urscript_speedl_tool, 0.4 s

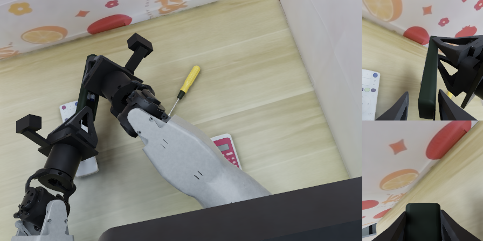R -170 852 380, -48 55 68, 66 74 -13, 38. L -196 848 271, 17 36 92, 75 -65 11, 34. Camera 980, 0 96 29, 100 0 0

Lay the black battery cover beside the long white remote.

speedl(in_tool([0.000, 0.000, 0.000, 0.00, 0.00, 0.00]), a=5) # right
rq_move(255) # right
speedl(in_tool([-0.016, -0.005, -0.033, -0.15, 0.15, 0.05]), a=5) # left
rq_move(153) # left
